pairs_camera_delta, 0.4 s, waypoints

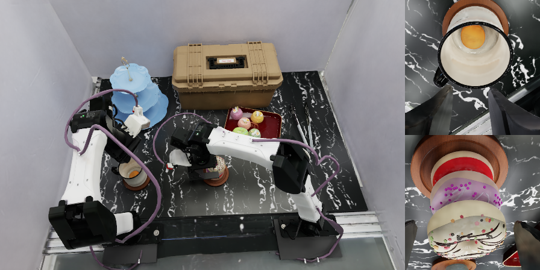R 31 108 913, 1 43 90, -15 -89 42, 85. L -260 68 842, 23 28 93, 74 57 -35, 32. Camera 934, -2 -52 -86

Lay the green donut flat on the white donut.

R: position x=+4 y=-32 z=-38 rotation rx=+2.6 ry=+1.6 rz=+5.8 grip=-7 | L: rotation rx=+0.0 ry=+0.1 rz=+0.0 grip=-1
